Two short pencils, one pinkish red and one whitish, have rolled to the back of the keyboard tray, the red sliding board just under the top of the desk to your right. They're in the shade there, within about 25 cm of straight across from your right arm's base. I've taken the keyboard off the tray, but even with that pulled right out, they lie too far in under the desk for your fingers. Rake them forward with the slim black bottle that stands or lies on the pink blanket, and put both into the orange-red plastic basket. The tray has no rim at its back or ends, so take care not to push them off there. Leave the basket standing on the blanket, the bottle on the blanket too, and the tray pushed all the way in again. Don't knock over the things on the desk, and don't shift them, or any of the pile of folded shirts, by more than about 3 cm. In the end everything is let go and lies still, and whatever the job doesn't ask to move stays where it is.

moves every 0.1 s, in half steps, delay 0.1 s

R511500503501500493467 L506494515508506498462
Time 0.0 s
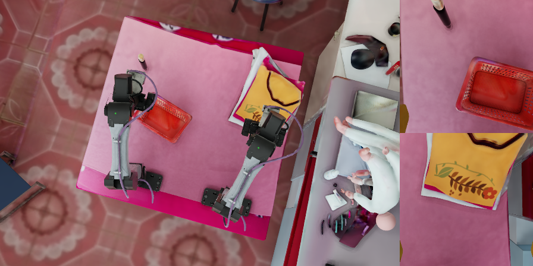C580 R554918331514588546597498474093 L440916363513586549597500474093

R522498506501500486467 L513490529515512494462
R548504508502502470483 L520488553525522491481
R571508509501502456500 L527488572532532487500
R581516502498504449500 L520500587537536485500
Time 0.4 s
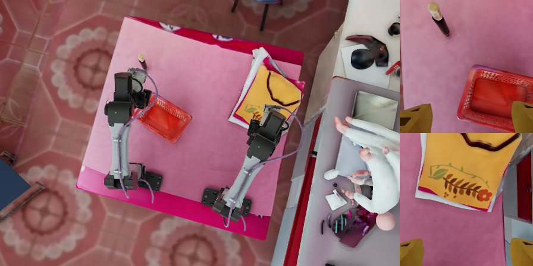C580 R557920332518587545596493474061 L441915366517583553595500470056

R583512494498504446500 L512510598540538485500
R572500491501506452500 L511510587536534487500
R570498487499506453500 L507514585536534487500
R570498487499506453500 L503518582538534486500
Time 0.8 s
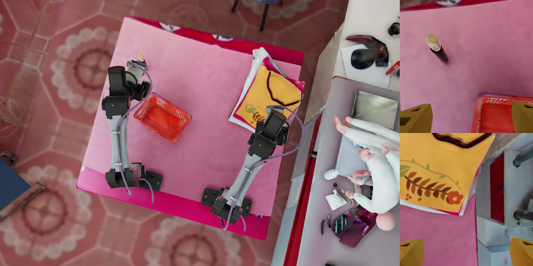C580 R566927331534585540593474475061 L441920378529575560591499458056

R574506481497508452500 L495528582538534486500
R558494485500506462500 L500514564531528490500
R558492485500508462500 L501514561533530489500
R559490484499508460500 L498518560537530489500
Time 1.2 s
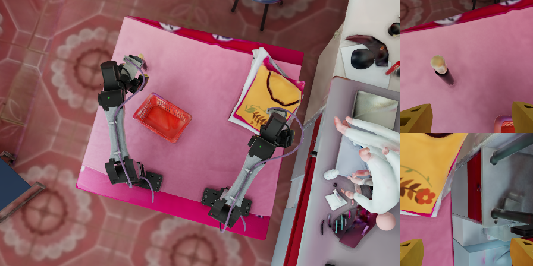C580 R574933329548581535588459475061 L439927388539567564586499449056

R563502477496510454500 L489536565536532487500
R551492481498508462500 L494528548528526489500
R551488481498508462500 L495526546531528490500
R557486479498510458500 L494526544537530489500
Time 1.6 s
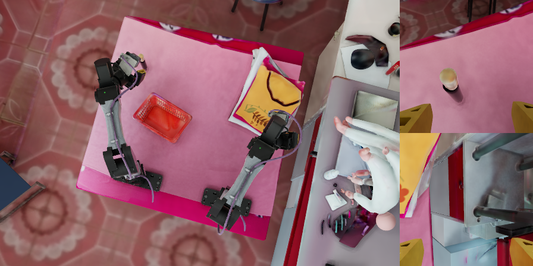C580 R579938327558575530581446476061 L436936396548558566581500441056

R559496470494512455500 L487540548539530488500
R555498468492514456500 L483558541529528487500
R555490468494514455500 L486560533525524487500
R554486469493514454500 L488556525523522488500
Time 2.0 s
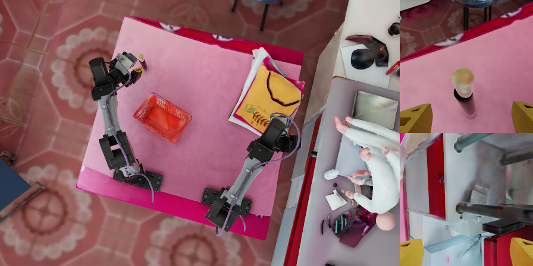C580 R585944323569568524572434479061 L432946402556549567576502435056

R543476475498512462500 L494534514519518490500
R544480467494514460500 L494540506510514490500
R546486459491518455500 L491548500503510489500
R543496445485520451500 L494544497499508489500
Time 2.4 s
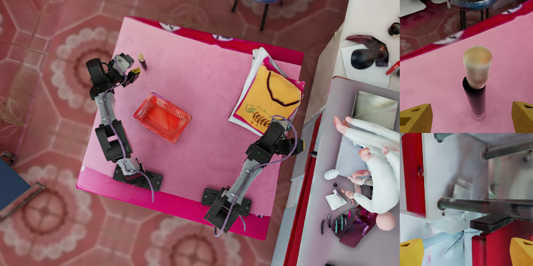C580 R590948319579559517561423481061 L430955405561544566573502431056

R539494442484522449500 L496536493497506490500
R535480443486524449500 L503512494501506493500
R530472443488524448500 L506500494503506494500
R523468442487526450500 L506498494503508494500
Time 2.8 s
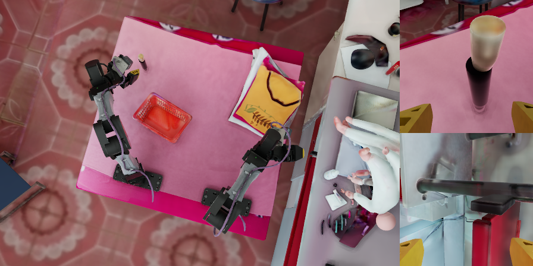C580 R593956311588546506547412490061 L429960405562545565573499431056

R515466444490526456500 L505500493503508494500
R513460457494522464500 L505500493503506494500
R508468464496518472500 L505500493502506492500
R504476470498514479500 L505502493501506493500
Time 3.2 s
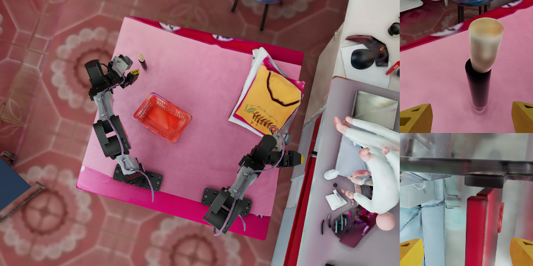C580 R595957304595532496532405496061 L429960405562544565572499431056

R500488470496512484500 L504500495500504496500
R497490474498510488500
R500488479499510489500
R499490482500508491500
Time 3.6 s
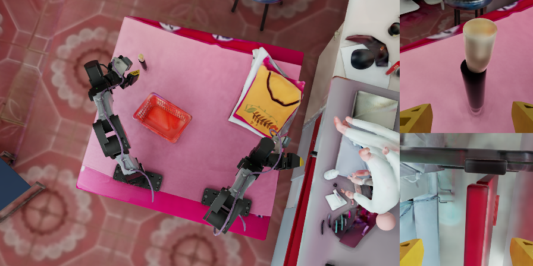C580 R594958301596528493528404498061 L429960404565542564571498429056

R498492483499508494500
R497498481497508495500
R498496483497506495500
R500494487499506494500
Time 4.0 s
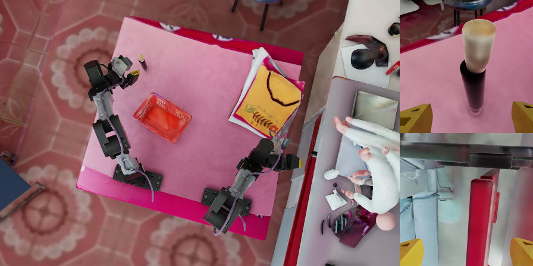C580 R594959300596527491528404500061 L429960404565542563570498429056

R501490488502506495500
R502486492503506494500
R501486490503506494500
R502486492503506494500
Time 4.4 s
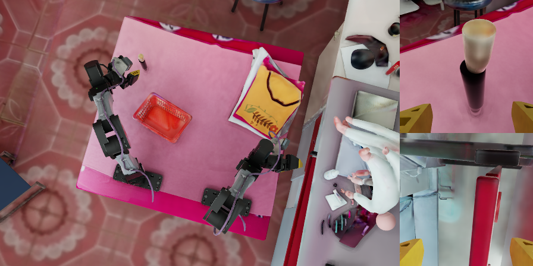C580 R594959300596527491528404501061 L429960404565542563570498429056

R501488493502506495500
R501490493502504495500
R500492496
R499494498
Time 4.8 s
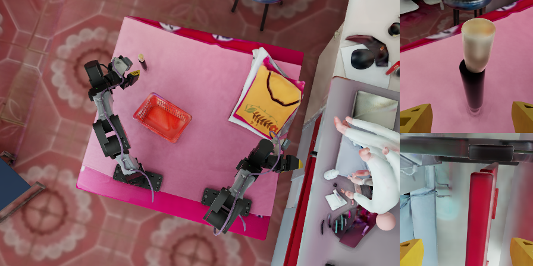C580 R594958299596525489526403499061 L429960404565542563570498429056

R500496500
hold
hold
hold
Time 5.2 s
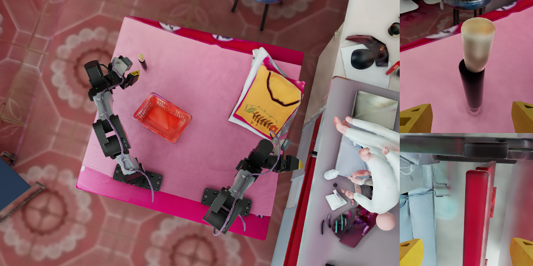C580 R594958299596524489524403499061 L429960404565542563570497429056

R503498505501498502500 L499500507503498501500
R507496510502494499500 L498498513
R519492510504490498500 L504500525505494502500
R529490512505486497500 L511502537506492503500
R539498504504488500500 L524510544506492503500
R540506503503488501500 L535516545505494502500
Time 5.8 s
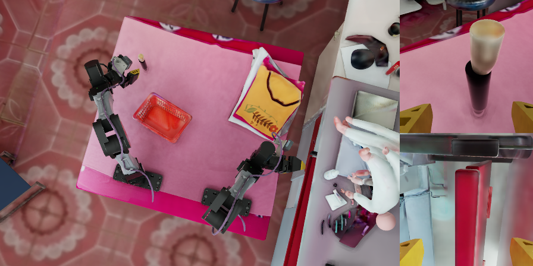C580 R597956297597523489522403498061 L429960406564542565572498431056

R535512506501488502500 L533516537504496503500
R530516509500490504500 L529516528
R525516509498490505500 L521514523503496501500
R523514508498492505500 L521512518503498501500
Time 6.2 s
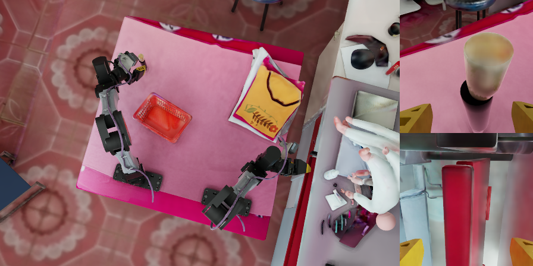C580 R601956295597522489522403497061 L435963410564542565572498430056

R521512509500492504500 L520514516
R518510513502492504500 L517512514501500502500
R520510512502494504500 L516510512
R521510509500496504500 L515508510
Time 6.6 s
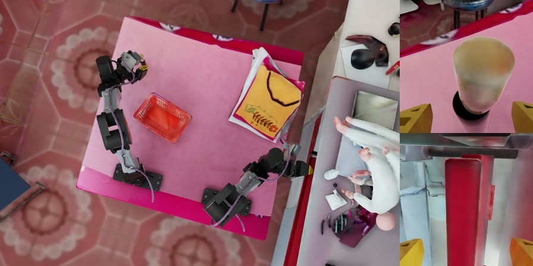C580 R603957293596523488523403498061 L437965411565542564571497430056

R522510506 L515506510
R519504510 L512504509503500501500
R516500517503494501500 L509504509
R513500520503492501500 L507506508
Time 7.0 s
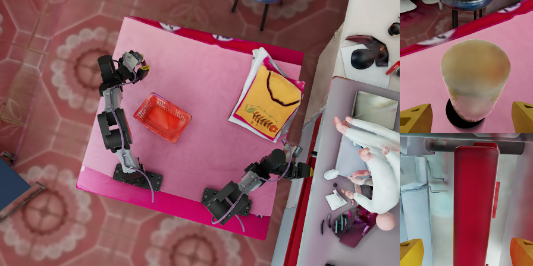C580 R605959291596525485525403499061 L439965411565542563571497429056

R513500520503492501500 L505504509
R512498518503492501500 L505502509
R512498518504492503500 L505502509
R511496517503494501500 L504500507
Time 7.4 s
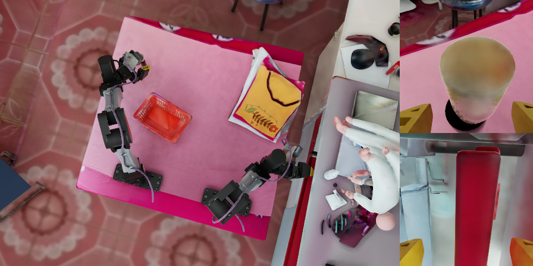C580 R605959292596525486525403499061 L439966411565542563571497429056

R508496511 L502500504
R504500507
hold
hold
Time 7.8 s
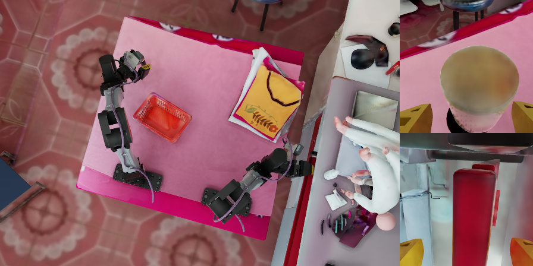C580 R606959294596525489525403499061 L440966412565542564571498430056

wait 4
R499500498500502500494 L500500500500500500494
R499500498500502500494 L500500500500500500494
R499500498500502500488 L500500500500500500488
R499502498500502500488 L500500500500500500488
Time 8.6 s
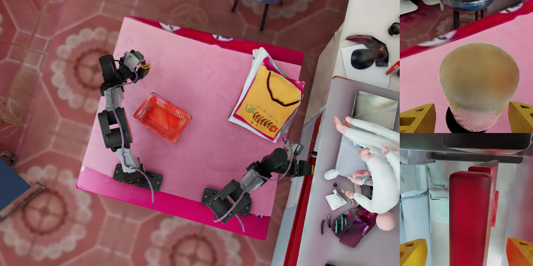C580 R606959294596525489525403499053 L440966412565542564571498430049

R499502498500500500488 L500500500500500500488
R499502498500500500488 L500500500500500500488
R499502498500500500488 L500500500500500500488
R499502498500500500488 L500500500500500500488
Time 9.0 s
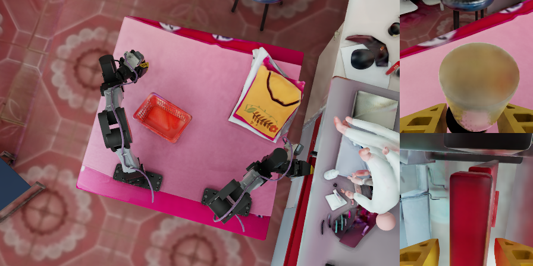C580 R606959294596525489525403499035 L440966412565542564571498430031

R499502498500500500488 L500500500500500500488
R499502498500500500488 L500500500500500500494
R499504498499500503488 L499500498501500502494
R499504498499500503494 L500498500501500502494
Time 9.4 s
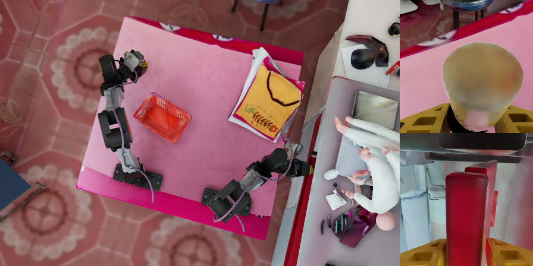C580 R606958294596525489525403498024 L440966412565542564571498430027

R499504498499500503494 L500500500501500502504
R495506496499502503494 L499500498498500501500
R494506494499504503504 L500500496496500500500
R486510491497506504500 L502496492490498499500
R478512489496508505500 L505492488485496497500
R461516487497512506500 L516482483474494494500
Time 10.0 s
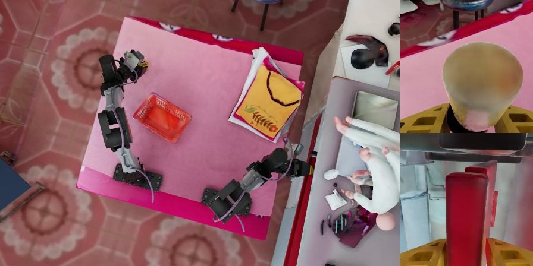C580 R606958294596525489525403498024 L440966412565542564571498430027

R448518483495516507500 L529470478465492489500
R432520484495516507500 L553460472454490486500
R425522484494514506500 L571450468450490484500
R426522481494514506500 L584448471452490483500
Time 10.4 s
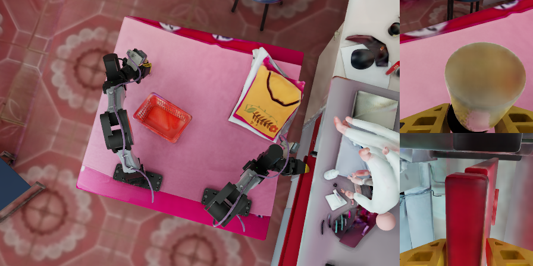C580 R601959296596525487525403498024 L445966409564550558573485433027

R429524477494514506500 L585446472457490484500
R440524473493514504500 L568448479467490489500
R443522474493514504500 L566450480469492489500
R446520475493512504500 L568450484472492490500
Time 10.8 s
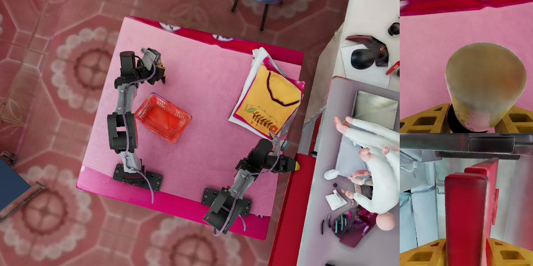C580 R592959298596525487525403497024 L459967404566559546572465440027

R447518474494512501500 L570450483474494489500
R454516477494508501500 L574454478472496490500
R458512482496506500500 L575460475467496490500
R462510484496504500500 L573466474468494492500
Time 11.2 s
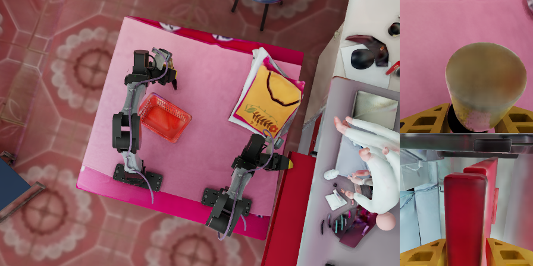C580 R586959300596525487525403497024 L471966400568564536571454447027

R467506489496502500500 L574472469467496493500
R474504494496500500500 L571482466467496493500
R479502495496498500500 L564484470468496495500
R486500494 L542486484477496494500
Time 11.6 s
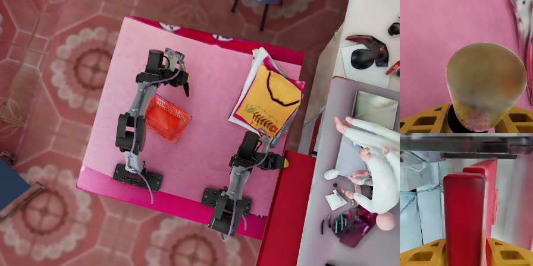C580 R582959301596525488524403496024 L484965394570567526570445454027

R488500495 L533486489480498497500
R491500496 L529484491485498497500
R492500498 L533480489487500498500
R492500498 L533480489489502497500
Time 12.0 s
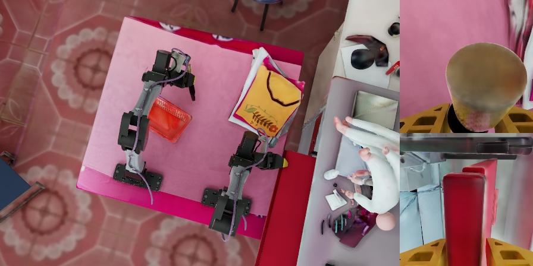C580 R582959301596525488524403496024 L489966391570569520570441459027

R492498498 L527480492491500496500
R492498498 L521480498494500497500
R492498498 L520478498
R492498498 L522478499496502497500
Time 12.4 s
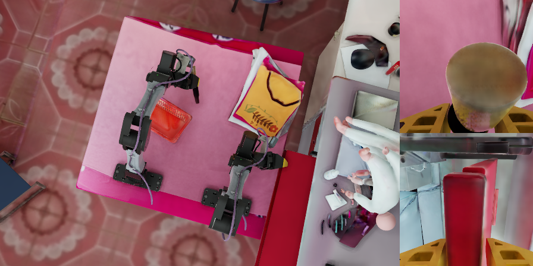C580 R581959301596525488524403496024 L493966388570569516569439461027

R495498498 L523478501
R495498498 L520478503498504496500
R496500497 L513478502
R498500496 L507478505
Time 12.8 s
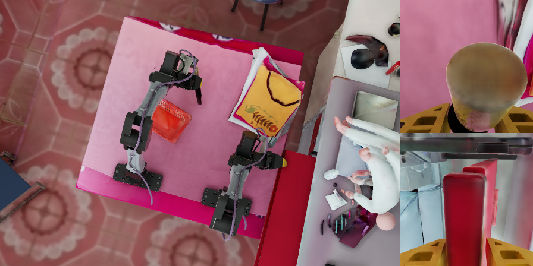C580 R581959301596525488524403496024 L496965388570570514569439461027

L506478506
L506478506
L506478506
L505482504
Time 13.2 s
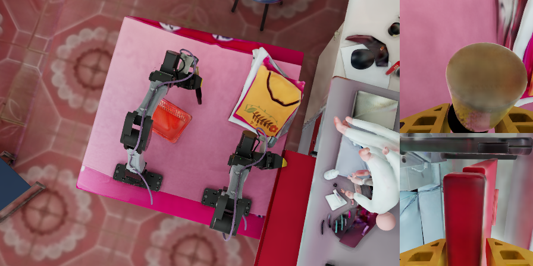C580 R581959301596525488524403496024 L496965388570570514569439461027

L504488500
L504494498
L503498496
L504498498
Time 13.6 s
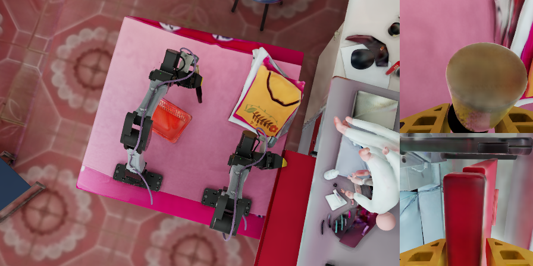C580 R581959301596525488524403496024 L496963389570570514569439460027

L504498498
hold
hold
hold
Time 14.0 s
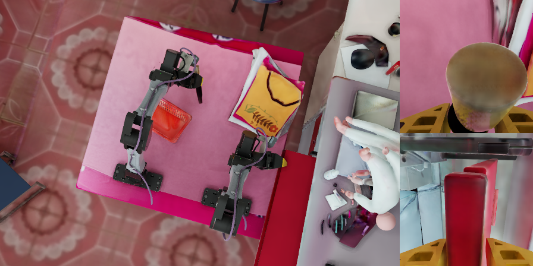C580 R581959301596525488525403497024 L497963388571569514568438461027

hold
hold
R496502488500502500540 L502502495496498500500
R491506480498506501540 L503502489488494499500
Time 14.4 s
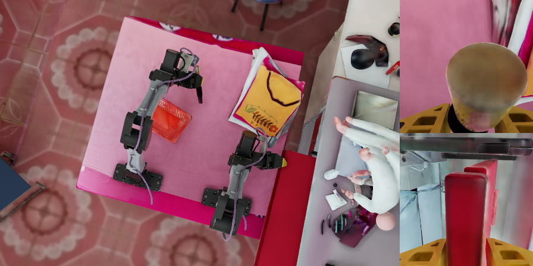C580 R581959301596525488525403499032 L497963388571569513568438461027

R480506472504508500530 L518504465473492501500
R470502470512512498508 L530504443460492501500
R466490484520510496500 L545500423451496502500
R467484497525510496500 L551492418449496502500
